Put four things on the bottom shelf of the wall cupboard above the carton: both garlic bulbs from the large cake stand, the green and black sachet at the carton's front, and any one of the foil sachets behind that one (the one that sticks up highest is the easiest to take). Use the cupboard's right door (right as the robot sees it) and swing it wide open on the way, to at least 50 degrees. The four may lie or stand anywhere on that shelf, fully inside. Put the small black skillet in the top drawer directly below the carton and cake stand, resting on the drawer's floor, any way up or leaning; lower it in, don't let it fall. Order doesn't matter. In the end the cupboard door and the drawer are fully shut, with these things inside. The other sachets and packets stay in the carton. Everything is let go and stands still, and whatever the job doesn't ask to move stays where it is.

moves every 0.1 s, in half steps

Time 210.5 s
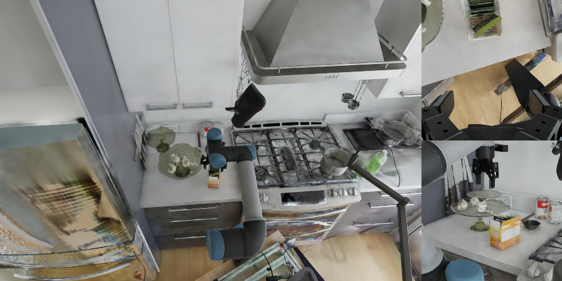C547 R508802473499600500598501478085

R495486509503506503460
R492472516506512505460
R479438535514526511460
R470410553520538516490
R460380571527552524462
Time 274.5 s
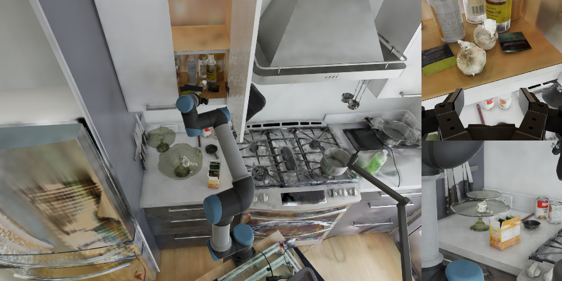C547 R489726536516556581597504478063

R609496297475516521500
R615500300474518522500
R618502299471520523500
R618504299471522523460
R616504298468524523460
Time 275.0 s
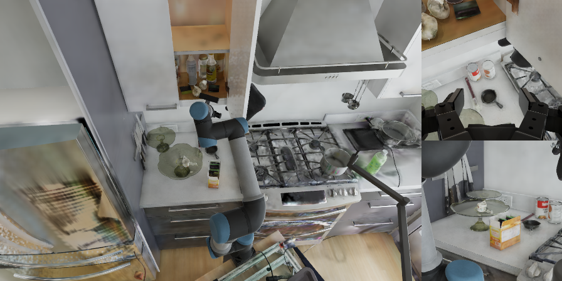C547 R506726507516569571594511468063

R616504298467528522460
R614504298465532521490
R625504307461534522460
R635504316458538523463
R648504345456538526476
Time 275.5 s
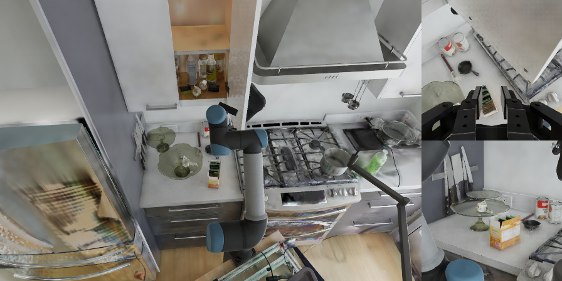C547 R525727478518583553586512450020

R657506368454536527477
R666506401456534531484
R675508429456532534495
R660508466466522542500
R647508497473512548500
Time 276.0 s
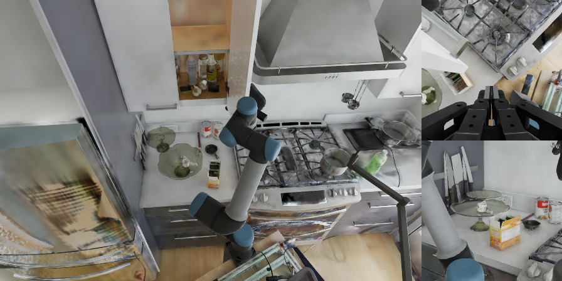C547 R551728465511595528575510434001

R614508541489494561500
R583508576503480572499
R543506608518466579499
R512506631530456587499
R486502634536454582499
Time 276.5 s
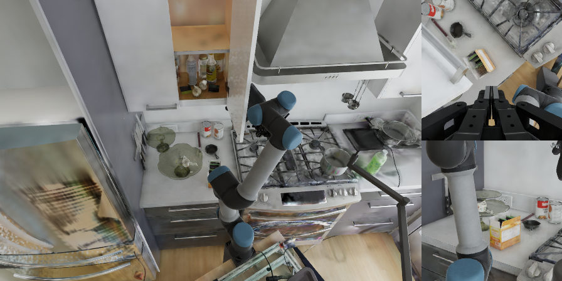C547 R562730476472592527573538444001

R470500631537456577499
R458498608533464564499
R450498586526470550499
R441498553518480535499
R434498526511488522499
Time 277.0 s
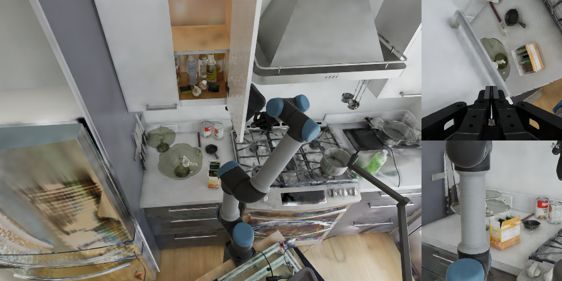C547 R556730491441574532565567465001

R449498512505494512499
R463498504502498507499
R477498499
R487498500
R493498499
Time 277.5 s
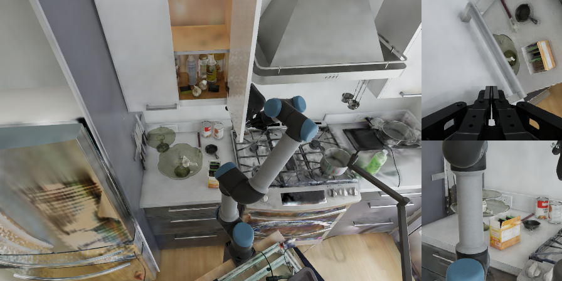C547 R551730492437571532563571467001

R496498499
R496500499
hold
hold
hold
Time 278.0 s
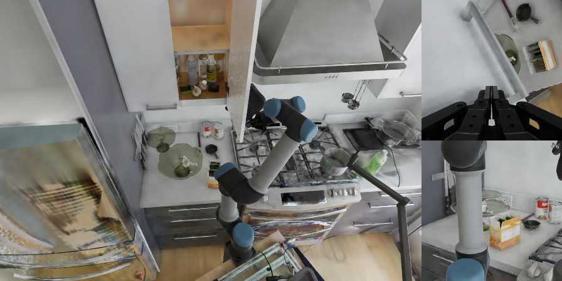C547 R550730492437571532563571467001

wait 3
R491500498
R483500496
R469500493501502498499
R461500491500504500499
R429500489500516500499
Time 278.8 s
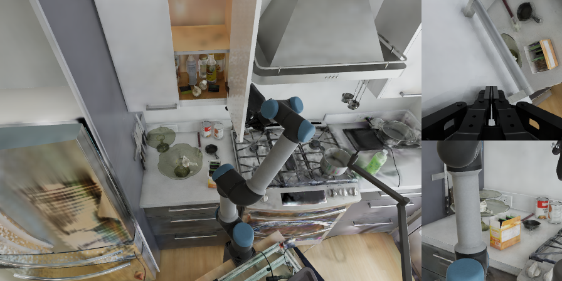C547 R547730491437571533563571467001

R401500486500526500499
R367500489500538500499
R340500493500544500499
R334500504500546500499
R333498511502546501499
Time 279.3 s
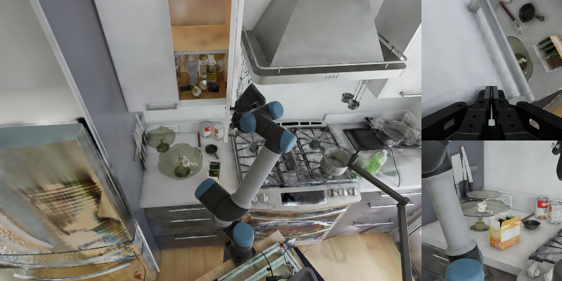C547 R528730491445572543556570455001

R342498523502544501499
R348496531503542503499
R345496547503544503499
R341496561503548503499
R338496584503552503499
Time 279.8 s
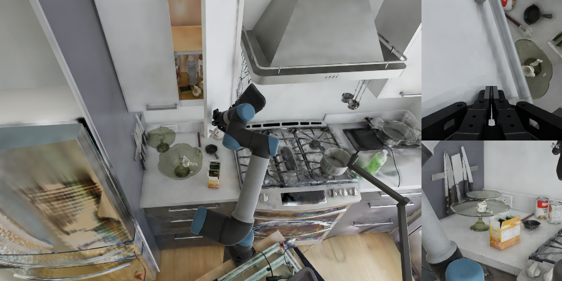C547 R506731496457572554546569444001

R334496602503554503499
R338496625505558504499
R345496639505558504499
R362496653505558504499
R375496662503558503499
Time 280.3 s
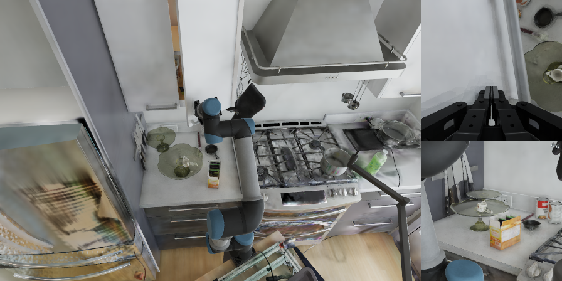C547 R483730515474572565527570434001

R400496653503552503499
R420498644502546501499
R441498625502538501499
R457500609500532500499
R470500590500524500499
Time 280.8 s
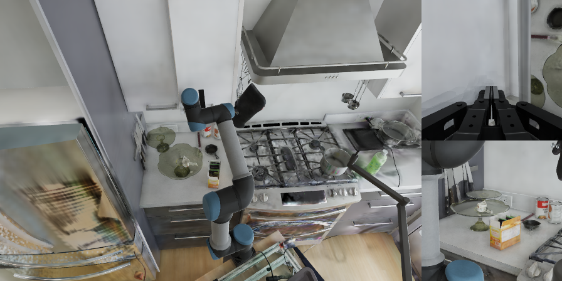C547 R472730535489571570510570430001

R480502574501520498499
R488502552501514498499
R493502533501508498499
R496502520
R498502512
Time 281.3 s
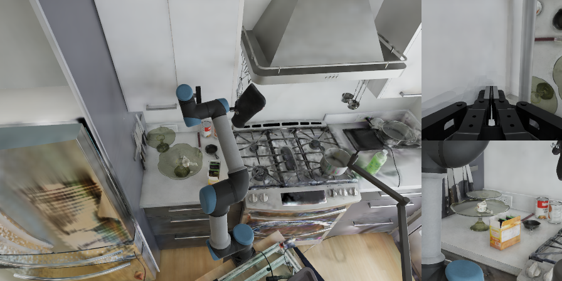C547 R470730542494571571506571430001

R499500507
R499500504
hold
hold
hold
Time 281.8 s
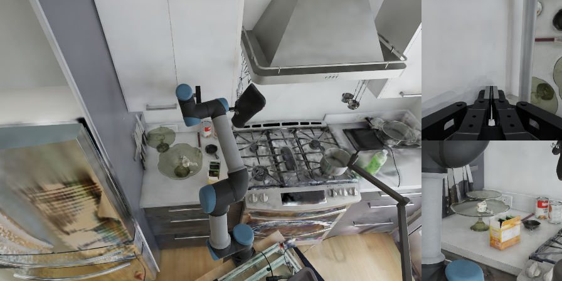C547 R470730543494571570506571430001

hold
R502500478
R504500454
R504516416502500501518
R504532384505498504518
R501562356509494505518
R500590337514492509518
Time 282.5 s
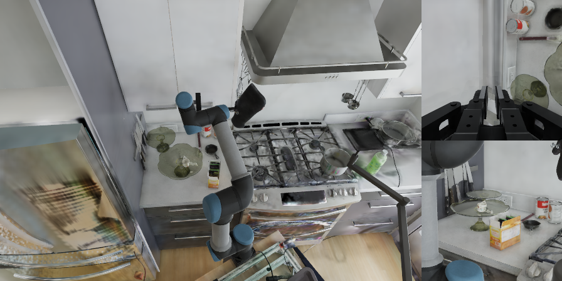C547 R470734530493570572506572431015

R497616327515490510509
R496638326517490511500
R494658334515490510500
R492672343515492510500
R490686357512492507500
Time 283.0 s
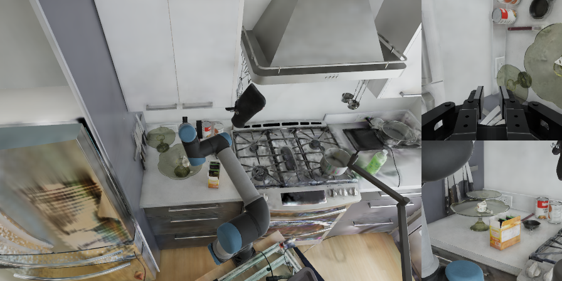C547 R469754505486563576505577437019

R490694367511492506500
R491700376509494505500
R490704383508494506500
R490708389508494506500
R489710393506494505500
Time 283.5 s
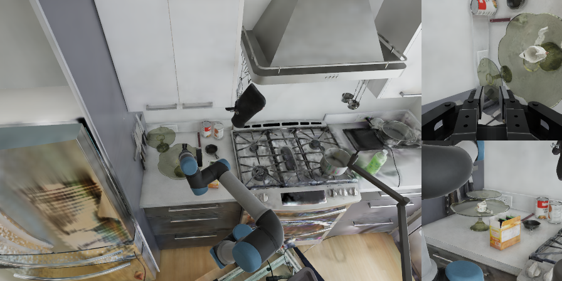C547 R466784487481559579505581441019

R490712399506496505500
R490714401505496504500
R491716404505496504500
R489716406505496504500
R489716406505496504500
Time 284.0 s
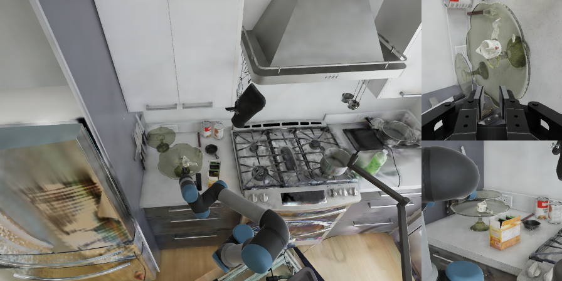C547 R464816473478556580504582443019

R491716407503496503500
R491716407503496503500
R491716407
R492716408503496503500
R492716408
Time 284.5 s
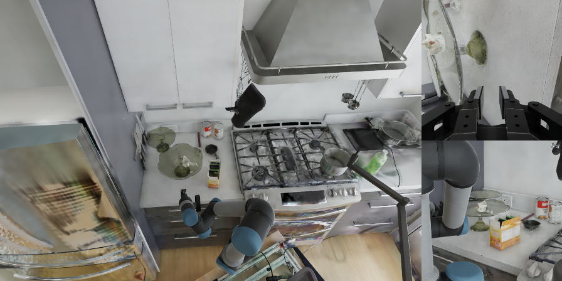C547 R461848460476554580504583445019

R495716411500496503500
R497716415
R497696438500496503500
R495676459
R492638494504496501500
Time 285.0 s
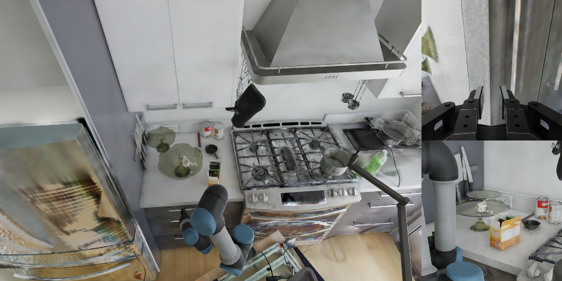C547 R459879450473554580504584445019

R489606520
R491570524
R494542521
R497522513
R499510507
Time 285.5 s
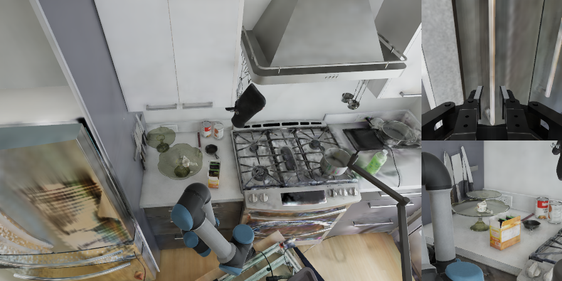C547 R458890452472552581505584447019

R501504506
hold
hold
hold
hold
